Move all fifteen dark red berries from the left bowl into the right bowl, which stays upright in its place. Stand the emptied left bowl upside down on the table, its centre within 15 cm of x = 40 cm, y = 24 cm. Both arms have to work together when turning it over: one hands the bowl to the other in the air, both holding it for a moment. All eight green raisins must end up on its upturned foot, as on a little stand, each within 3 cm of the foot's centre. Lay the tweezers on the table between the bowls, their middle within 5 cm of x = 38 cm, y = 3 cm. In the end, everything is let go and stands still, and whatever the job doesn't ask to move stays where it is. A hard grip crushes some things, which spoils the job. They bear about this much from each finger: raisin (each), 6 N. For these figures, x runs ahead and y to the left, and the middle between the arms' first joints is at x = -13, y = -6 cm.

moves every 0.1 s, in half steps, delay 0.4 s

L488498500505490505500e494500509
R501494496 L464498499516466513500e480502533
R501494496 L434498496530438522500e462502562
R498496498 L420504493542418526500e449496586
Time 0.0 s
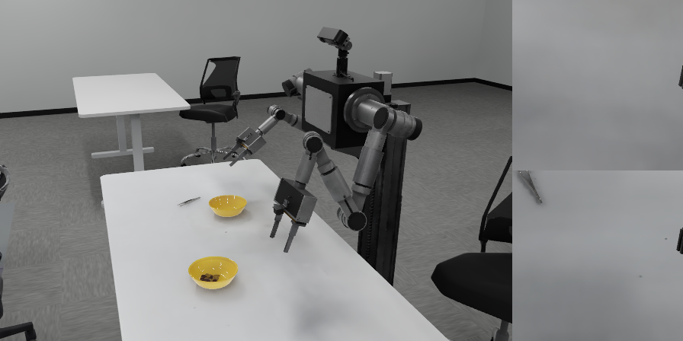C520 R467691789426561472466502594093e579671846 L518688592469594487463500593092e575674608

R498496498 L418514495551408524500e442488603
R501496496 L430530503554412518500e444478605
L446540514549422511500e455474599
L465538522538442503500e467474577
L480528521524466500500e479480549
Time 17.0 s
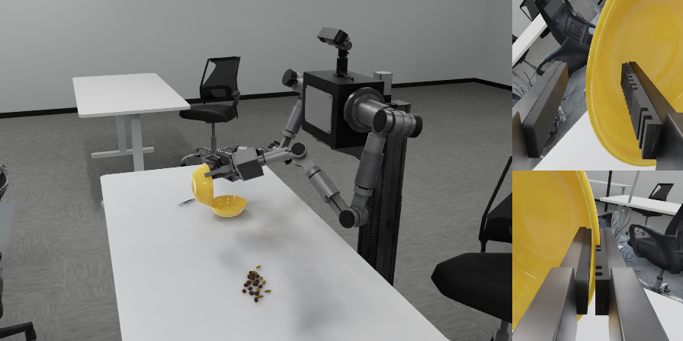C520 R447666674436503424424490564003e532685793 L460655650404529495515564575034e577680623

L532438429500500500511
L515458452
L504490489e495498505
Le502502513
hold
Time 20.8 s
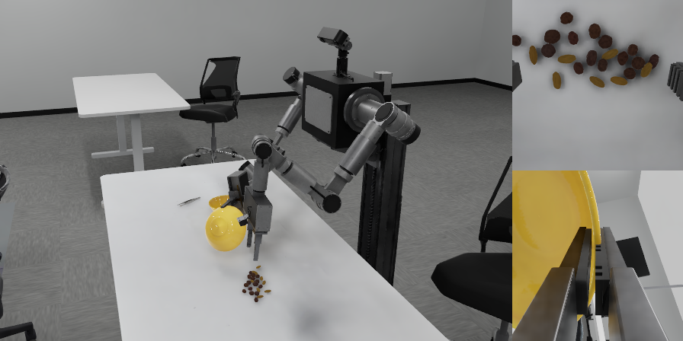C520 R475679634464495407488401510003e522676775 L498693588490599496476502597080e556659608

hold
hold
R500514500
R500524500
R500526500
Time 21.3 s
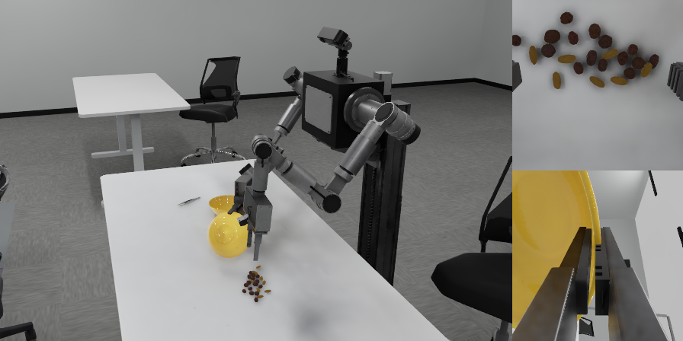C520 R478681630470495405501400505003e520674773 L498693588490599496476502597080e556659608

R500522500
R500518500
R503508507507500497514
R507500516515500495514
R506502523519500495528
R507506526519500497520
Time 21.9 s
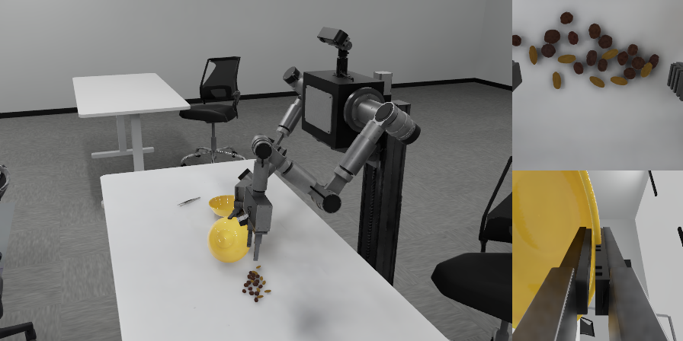C520 R478686630470495405501400505003e522674772 L498693588490599496476502597080e556659608

R503508525517500495511
R504512523517500495523
R504514523519500495522e465482516
R504514521517500495513e481492513
R505520519516500493521
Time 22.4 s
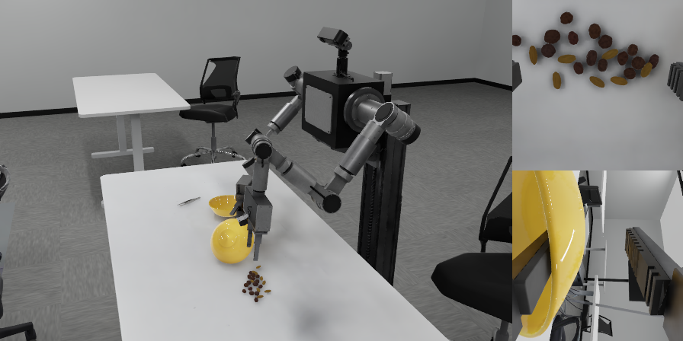C520 R481688635470510405496400491035e507672780 L498693588490599496476502597080e556659608

R503522515515500495520
R503522515517500495511
R504514509511500496500
R503516507509500498514e512510500
R501526506511500496514e515510497
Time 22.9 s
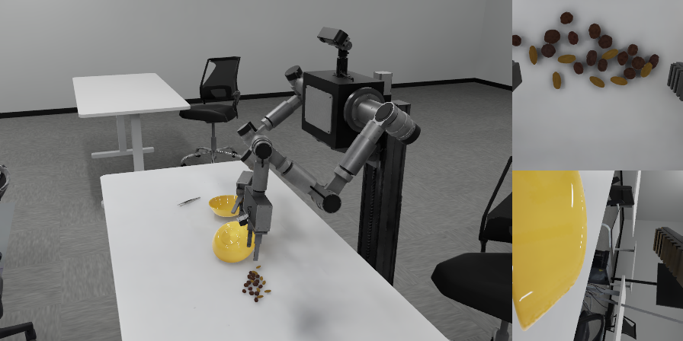C520 R482692640471526408491404475072e498667783 L498693588490599496476502597080e556659608

R505530507511502494507
R501518504509500498500
R502518502513500496500
R500524502517500495500e514502482
R502524500517500495500e524510482
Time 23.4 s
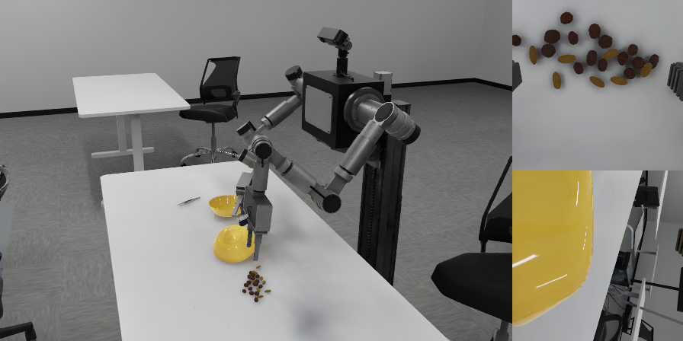C520 R483698643472538412488407464091e497666783 L498693588490599496476502597080e556659608

R504526503520500492500
R504524503524500490500
R501516504528500491500e510482459
R505512505530500491500e519484451
R509512506528500489500
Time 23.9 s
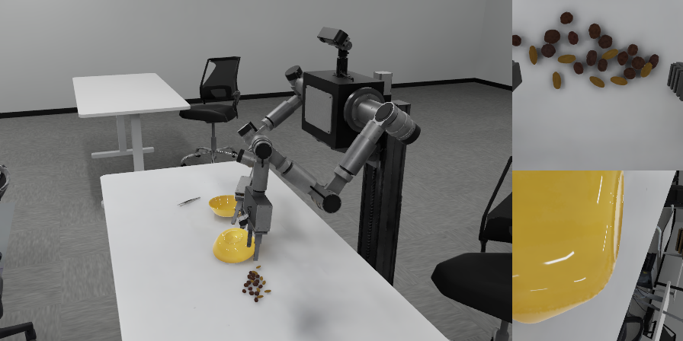C520 R483704644474551418484414451091e499665778 L498693588490599496476502597080e556659608

R507512507530500489500
R509476530517500495500
R517436548e504522523
R506460534e513528519
R502494511
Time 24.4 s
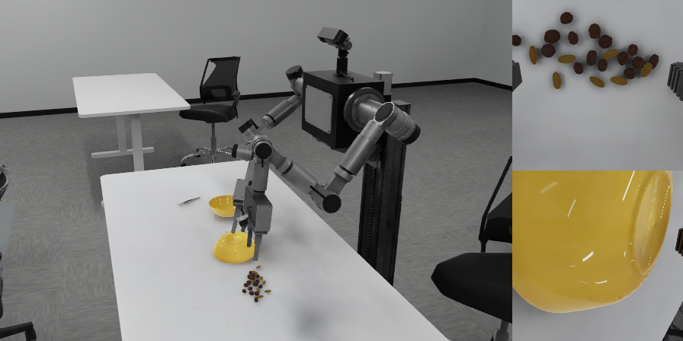C520 R484709646478571433478430432091e500659768 L498693588490599496476502597080e556659608

hold
hold
hold
R493498505499504496500e500502502
R478496518498516489500e498506510
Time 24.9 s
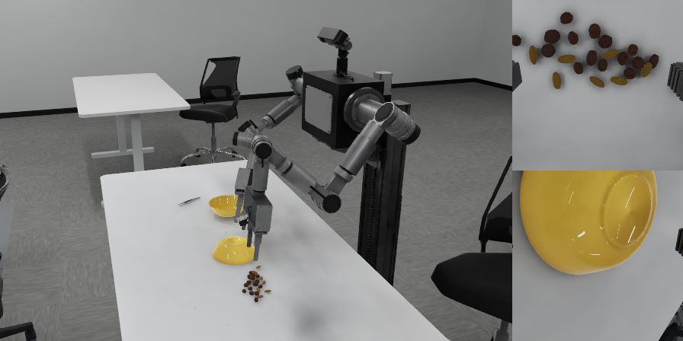C520 R486701652481576438477435427091e500660768 L498693588490599496476502597080e556659608

R457492537498530479500e499510518
R434488559495544471500e497516526
R416488582494556464500e497522538
R404492602493564460500e498524542
R393496626492574458500e499526551
R389500648492580456500e498526555
R391504667492584456500e500522557
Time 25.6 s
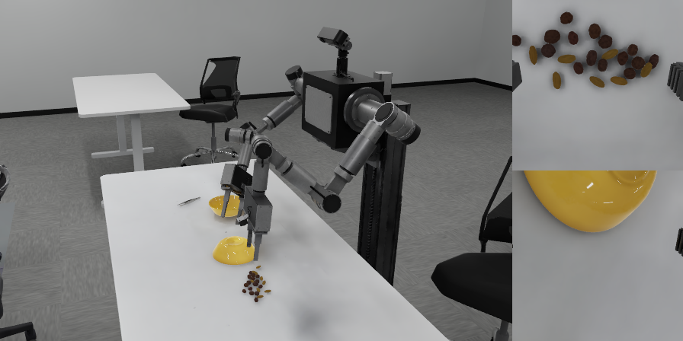C520 R475700662479579442447441440091e500662773 L498693588490599496476502597080e556659608

R401508679494586458500e500522557
R417512684493584460500e502518555
R434512677494578464500e504516554
R451510662495570471500e503512549
R467508634496558479500e504510542
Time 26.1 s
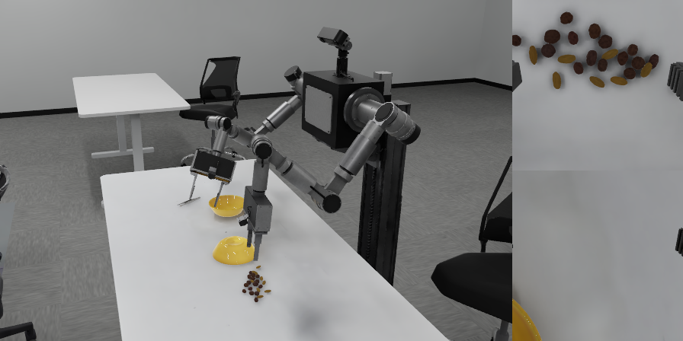C520 R447699699473584453404471501091e500669786 L498693588490599496476502597080e556659608

R478506606497544483500e504508531
R491504561498524489500e503504519
R498502522498508498500e500502508
hold
hold
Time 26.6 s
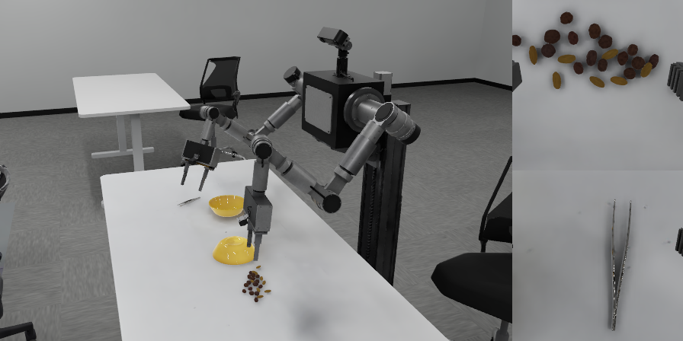C520 R433701741472590467421498561091e500672799 L498693588490599496476502597080e556659608

hold
hold
R498512500500500500460
R498524500500500500460
R498528500500500500460
R498528502500500500462
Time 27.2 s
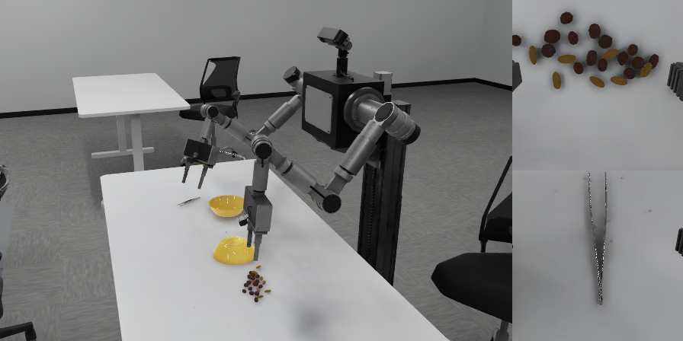C520 R432702746472591468425501567091e501673801 L498693588490599496476502597080e556659608

R500528502500498500475
R500520500500498500488
R500520500500500500495
R500524500
R500530500
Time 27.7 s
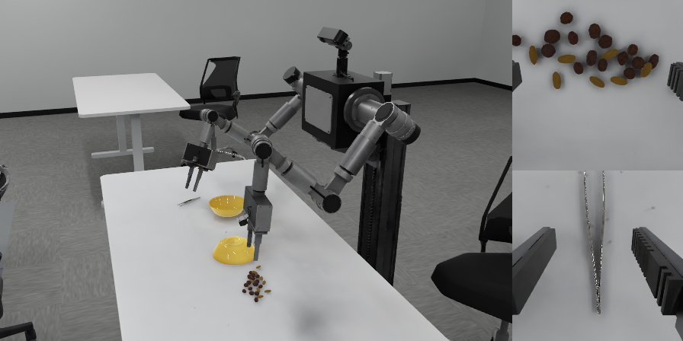C520 R431707746472590468426501567039e503674802 L498693588490599496476502597080e556659608

R500530500
R500530500
R500520500
R502512498
R500510498
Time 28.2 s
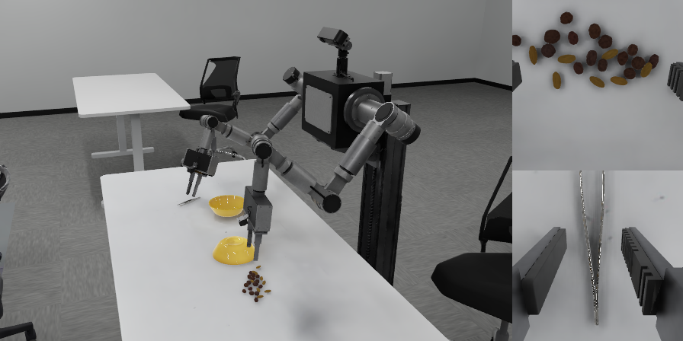C520 R431714746472590468426500567031e506676803 L498693588490599496476502597080e556659608

R500506500500500500469
R500502500500500500469
R500500500500498500480
R500500500500498500493
hold
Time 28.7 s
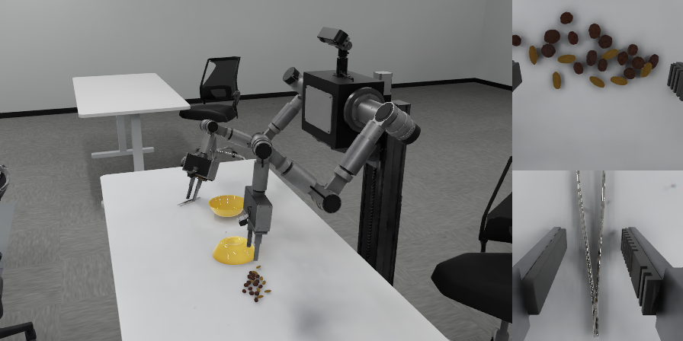C520 R431718746472591468426501567026e507677804 L498693588490599496476502597080e556659608

hold
hold
R500488500
R500476500
R500456500
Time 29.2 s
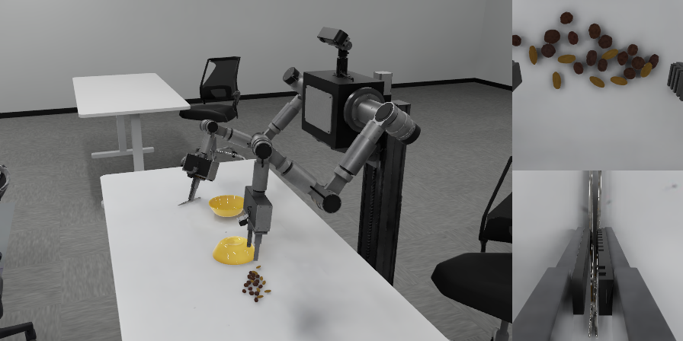C520 R431718746472590468425500567005e507677804 L498693588490599496476502597080e556659608

R500438500
R498430500
R498430500
R498458500
R498490500
hold
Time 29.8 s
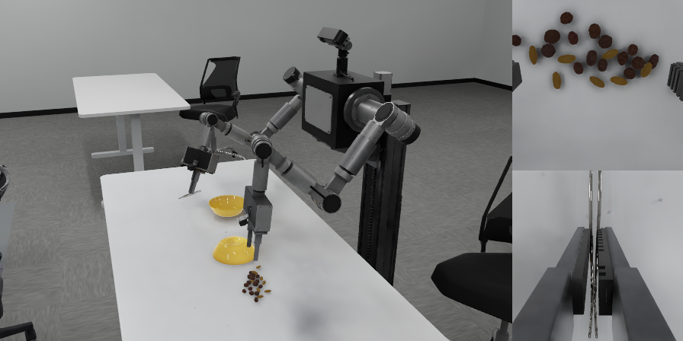C520 R432709746473591468425500566005e504675802 L498693588490599496476502597080e556659608

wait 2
R505502487e499498494
R513504452499500496496e496494477
R527506407496500491496e494488458
R544506372494500491496e495484442
R562506343496500491496e497478428
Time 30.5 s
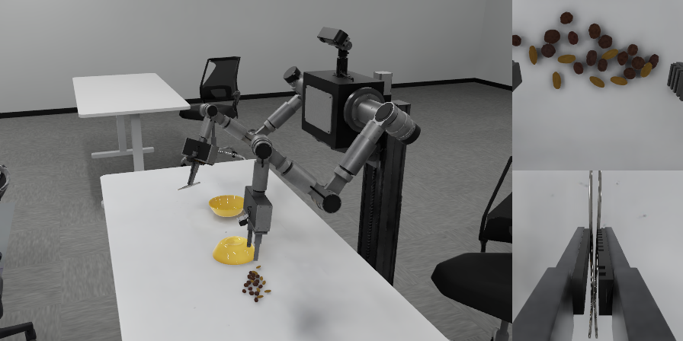C520 R431701746472591468425500566005e500672800 L498693588490599496476502597080e556659608

R577506329498500491496e497470418
R585506331501500494496e500462413
R591506340503502496496e504458411
R589508360504506501496e509456418
R582508377505508505496e512456423
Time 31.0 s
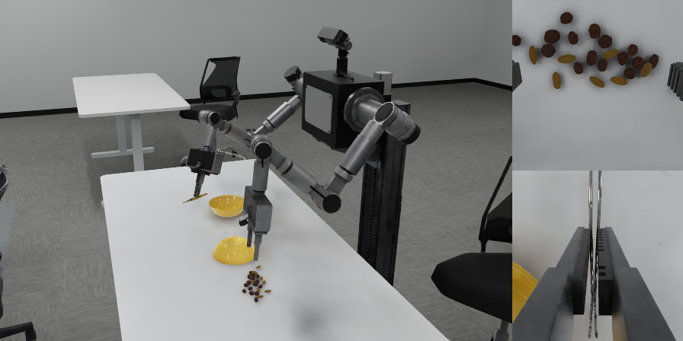C520 R443704716479592466427509567005e499668787 L498693588490599496476502597080e556659608

R568506399504510509496e517456430
R555504421502508511496e519462442
R540504440502508513496e517468454
R524502460502508511496e513474466
R513500476501504506496e508484479
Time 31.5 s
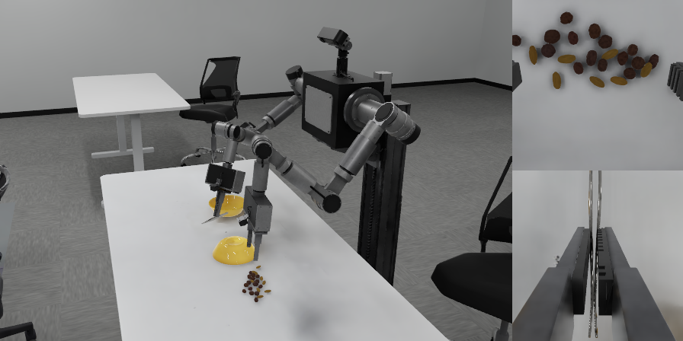C520 R465706678477593470431507572005e501657766 L498693588490599496476502597080e556659608

R504500491e503494493
hold
hold
hold
hold
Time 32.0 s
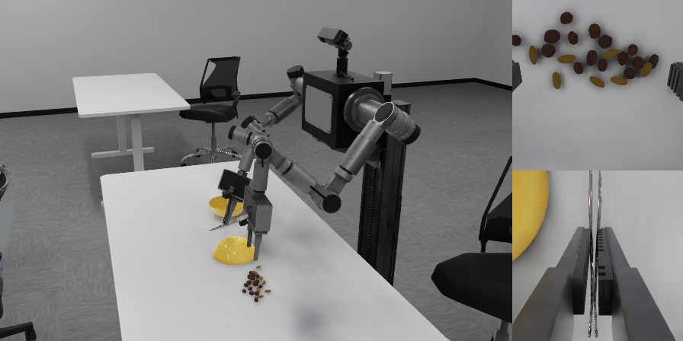C520 R472707666468591473436501577005e504650756 L498693588490599496476502597080e556659608

R500512500
R500524500
R500528502
R500528500e522520500
R500518500e525518497
R500518502
R502524500
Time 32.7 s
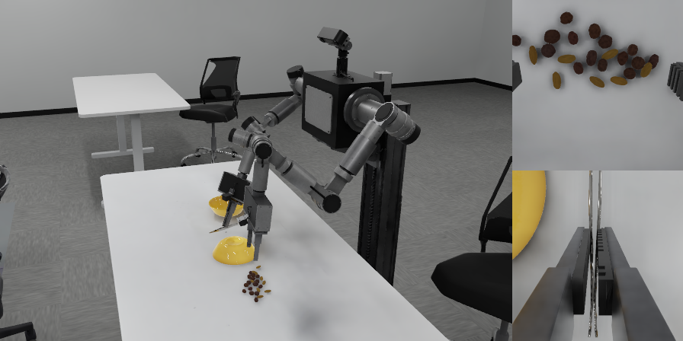C520 R472710666468591472436501577005e505651756 L498693588490599496476502597080e556659608

R502524500
R500516500
R500512500
R500506500500500500521e515508497
R500502500500500500521e513506496
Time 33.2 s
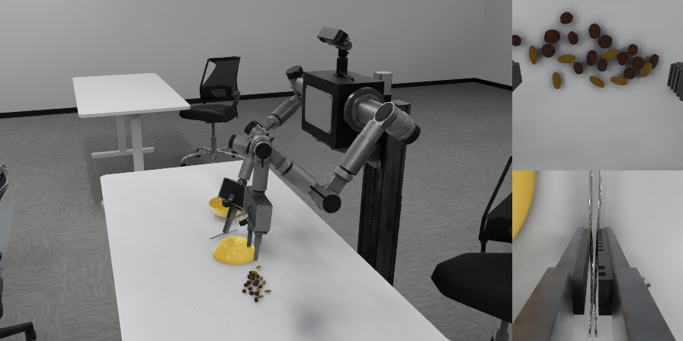C520 R472716666468591473436501577005e509655756 L498693588490599496476502597080e556659608

R502502500500500500513
hold
hold
hold
hold
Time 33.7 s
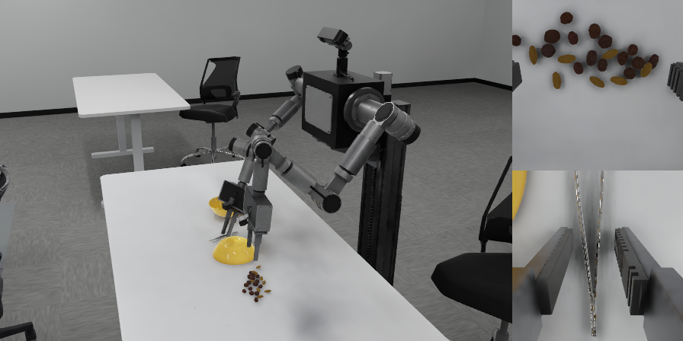C520 R472718666468591473436501577024e511656756 L498693588490599496476502597080e556659608

R500488500
R500476500
R500456500
R500438500
R498462500
R498490500e509500496
Re511504496
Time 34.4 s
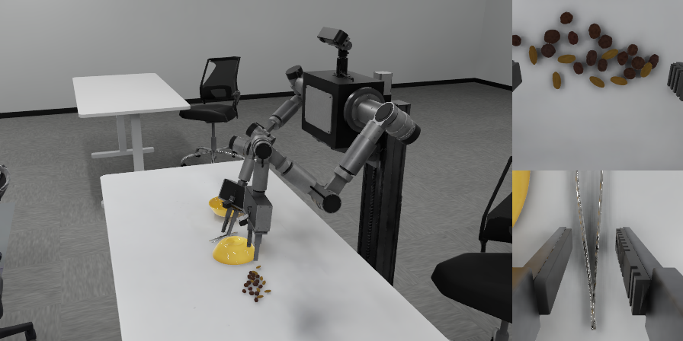C520 R472715667468591473436500577025e510655756 L498693588490599496476502597080e556659608

hold
hold
hold
R490498510e497502506
R460492537501504496500e482510521
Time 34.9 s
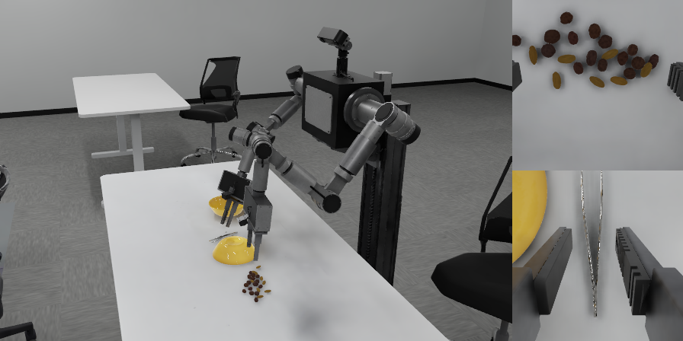C520 R472708666468591472436501577025e509654755 L498693588490599496476502597080e556659608

R420486579500510492500e463516544
R383476623500514492500e451526568
R359468669500518492500e445528587
R347460707499522496500e444528603
R348450734498526500500e448526614
R372448749501526504500e458518616
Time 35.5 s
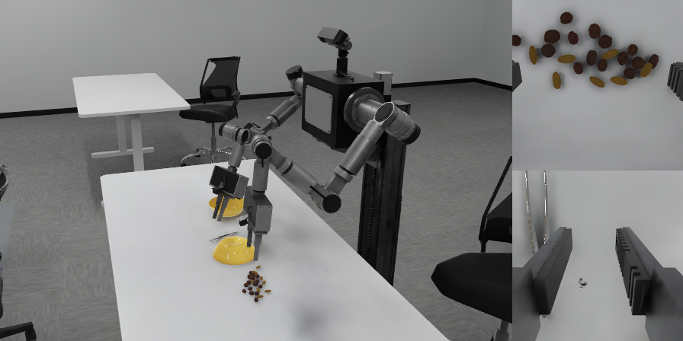C520 R461705678471592474439503579025e505656762 L498693588490599496476502597080e556659608

R396446751503526507500e468514614
R427448728503522507500e477508601
R454456681503518507500e487504581
R477474610503512505500e493502548
R492490541e499502518
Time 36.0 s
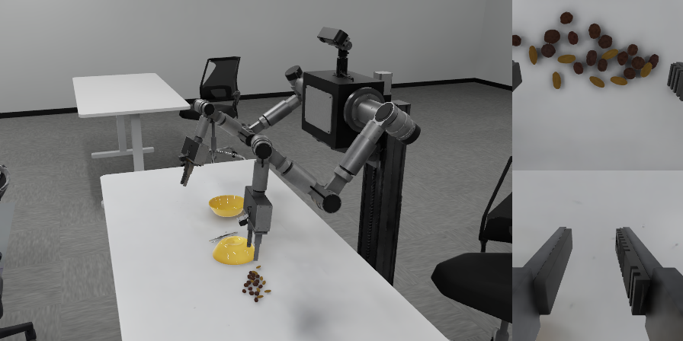C520 R424693736467592480456504590025e492662788 L498693588490599496476502597080e556659608

R499498508
hold
hold
hold
L495506495e498498500
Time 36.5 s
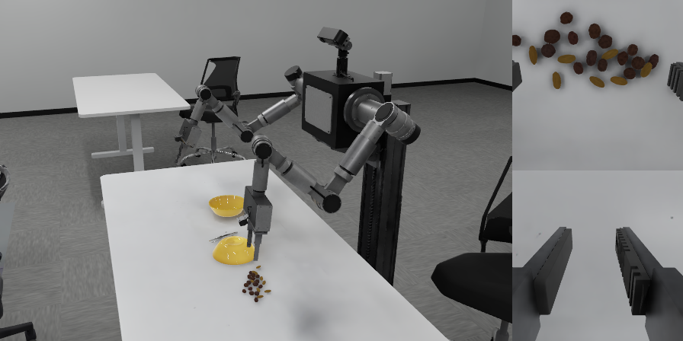C520 R415685768461591486466500594025e489663803 L498693588490599496476502597080e556659608

L485524483501500496500e494492497
L475548471503500493500e489484492
L474562463504500491500e488480490
L481566462504500489500e485478491
L490560468504500491500e487482492
L495538481e493488495
L498514491e498496498
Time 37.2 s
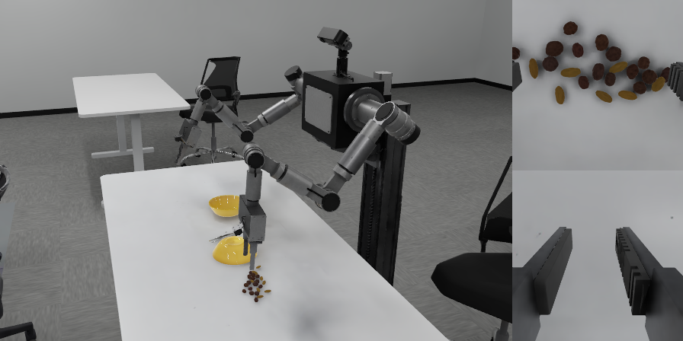C520 R415685768461591486466500594025e489663803 L495701584494600498476501597080e555658607

hold
hold
hold
hold
L500506500500500500460
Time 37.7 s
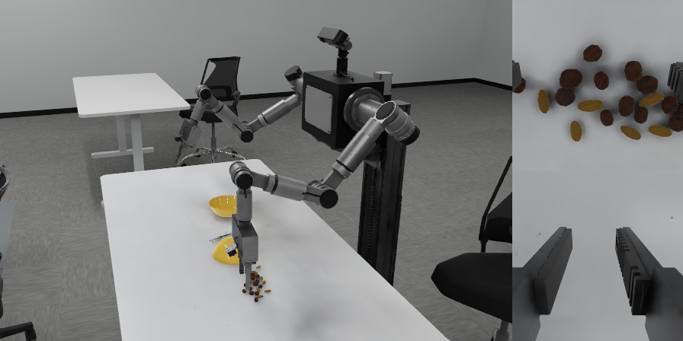C520 R415685768461591486466500594025e489663803 L493711579500600500476500597080e553655605

L500512498500500500460
L500510498500500500460
L500508498500500500466
L500510498500500500479
L500510500500500498492
L500510500
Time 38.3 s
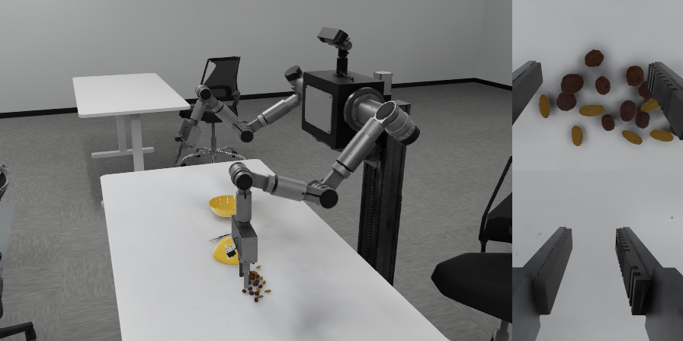C520 R415685768461591486466500594025e489663803 L492712578499600500476500597050e553655605

L498508498
L500508498
L500506500
hold
L500504500
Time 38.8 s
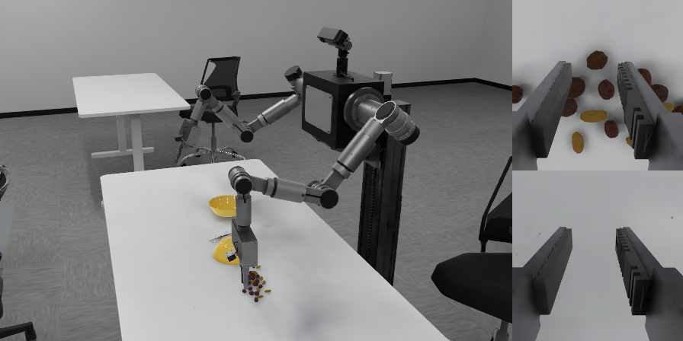C520 R415685768461591486466500594025e489663803 L493715578500600500476500597025e553655605

L500506500
L500506500
L500504500
L500504500
L500506500
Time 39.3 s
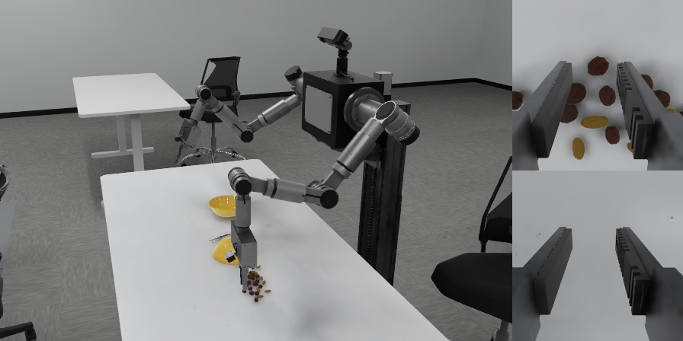C520 R415685768461591486466500594025e489663803 L492715577500600500476500597024e553655605

L500506500
L500504500
L500504500
L500506500
L500506500
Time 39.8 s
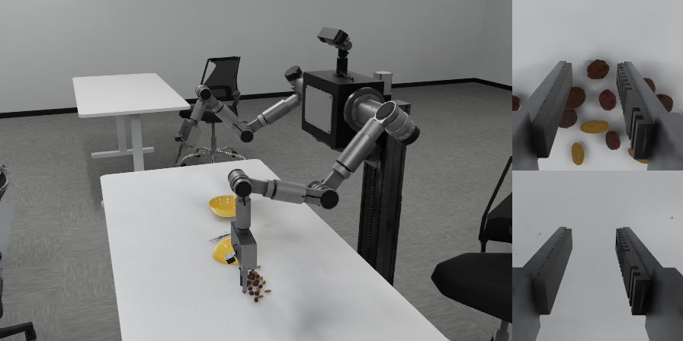C520 R415685768461591486466500594025e489663803 L492717577500600500476500597024e553655605

L500504500
L500504500
hold
hold
hold
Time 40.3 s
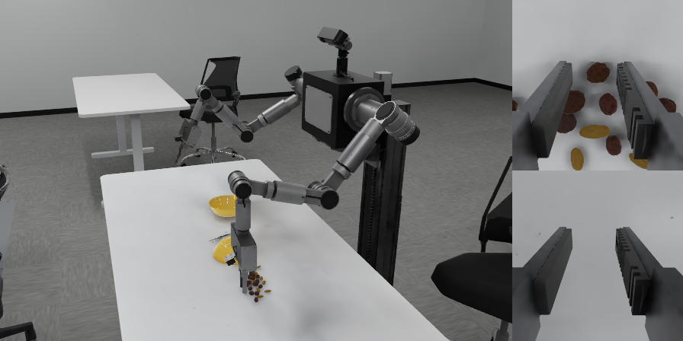C520 R415685768461591486466500594025e489663803 L492718577500600500476500597024e554655605

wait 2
L500502500
L500504500
hold
L500504500
hold
L500502500
L500502500
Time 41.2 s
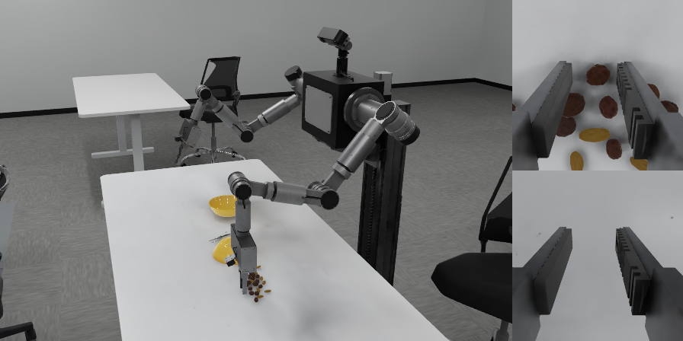C520 R415685768461591486466500594025e489663803 L492718577500600500476500597024e554655605

L500504500
hold
L500504500
hold
L500502500
L500504500
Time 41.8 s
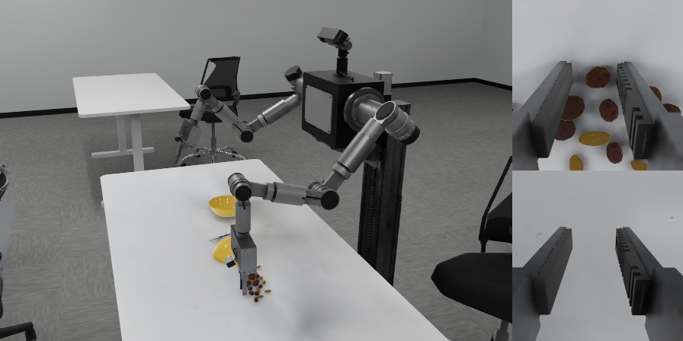C520 R415685768461591486466500594025e489663803 L492719577500600500476500597024e554656605

hold
L500502500
L500502500
L500504500
L500504500
